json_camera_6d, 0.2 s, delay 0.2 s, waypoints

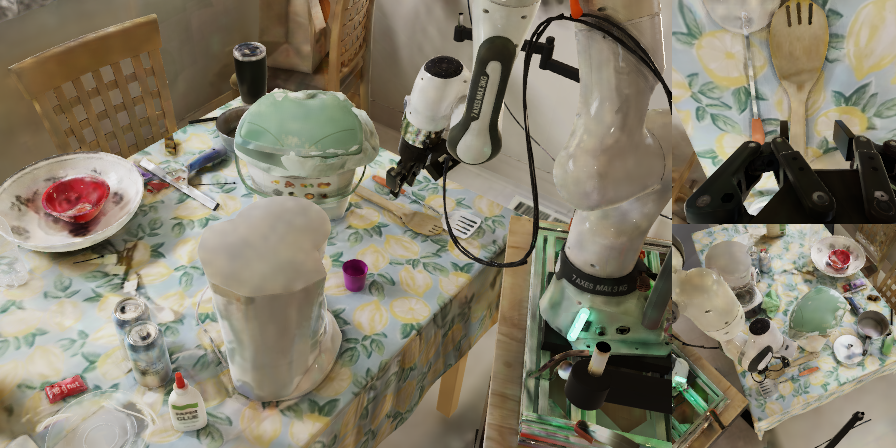R 147 -82 1555, -15 60 78, -68 51 -53, 48. Camera 1058, 0 -75 -66
{"arm": {"position": [0.147, -0.082, 1.555], "rotation": [0.717, 0.613, -0.331, -0.679, 0.510, -0.528], "gripper": 0.048}}

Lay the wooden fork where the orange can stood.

{"arm": {"position": [0.147, -0.080, 1.560], "rotation": [0.719, 0.621, -0.313, -0.668, 0.495, -0.555], "gripper": 0.048}}
